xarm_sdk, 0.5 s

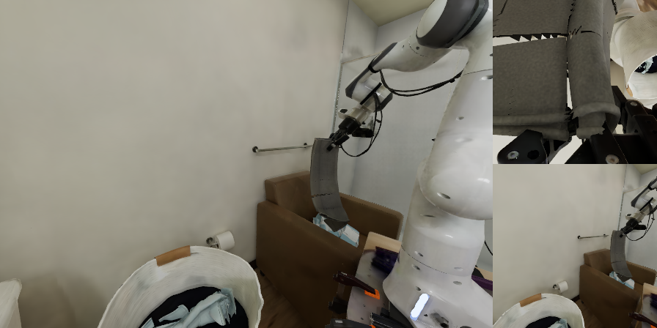R 353 -365 346, 45 41 -80, -67 74 0, 23. Camera 111 537 446, 65 -73 -22, -74 -67 1
arm.set_servo_cartesian([353.0, -364.9, 345.9, 180.0, 37.3, -137.8])
arm.set_gripper_position(220)

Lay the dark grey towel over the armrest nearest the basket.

arm.set_servo_cartesian([351.0, -365.0, 345.9, 180.0, 36.9, -137.7])
arm.set_gripper_position(0)
